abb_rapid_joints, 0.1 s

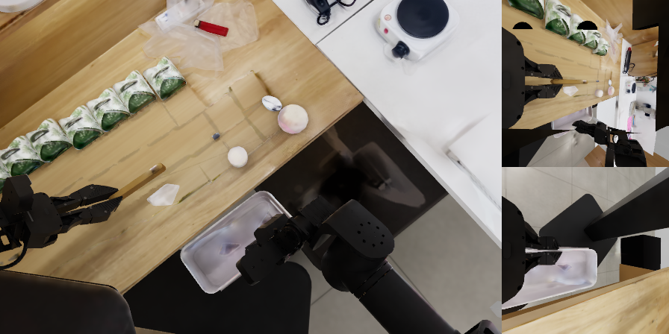R joints 9 -54 33 -122 24 -4 79, 151 -128 -62, -33 36 -87, 71 71 2, 3. L joints 64 53 27 -153 37 38 -14, 239 161 63, 43 -56 -71, -74 -66 7, 14. Camera 173 -184 855, 20 9 -98, 12 -99 -7
T_ROB_R: MoveAbsJ [9.0,-53.8,32.6,-121.9,24.4,-4.5,79.4], vmax, fine, tool0;
T_ROB_R: g_MoveTo 2.9;
T_ROB_L: MoveAbsJ [63.7,53.4,27.0,-153.4,37.4,37.8,-14.3], vmax, fine, tool0;
T_ROB_L: g_MoveTo 14.1;

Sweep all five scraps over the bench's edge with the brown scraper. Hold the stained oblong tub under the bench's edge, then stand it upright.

T_ROB_R: MoveAbsJ [7.1,-48.9,35.9,-122.9,27.6,-0.8,81.5], vmax, fine, tool0;
T_ROB_R: g_MoveTo 0.0;
T_ROB_L: MoveAbsJ [63.8,53.4,27.0,-153.4,37.5,37.7,-14.2], vmax, fine, tool0;
T_ROB_L: g_MoveTo 0.0;
